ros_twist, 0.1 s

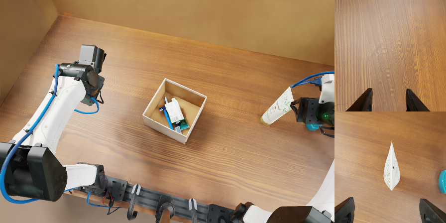R 352 -337 262, 60 15 -79, 25 -97 1, 63. L 281 351 169, 23 43 -87, 97 -13 19, 34. Camera -19 -14 832, 40 11 -91, 25 -97 0

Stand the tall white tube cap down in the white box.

right_twist: {linear: {x: -0.005, y: -0.027, z: 0.003}, angular: {x: 0.02, y: -0.02, z: -0.03}}
right_gripper: {position: 0.064}
left_twist: {linear: {x: 0.000, y: 0.000, z: 0.000}, angular: {x: 0.00, y: 0.00, z: 0.00}}
left_gripper: {position: 0.035}
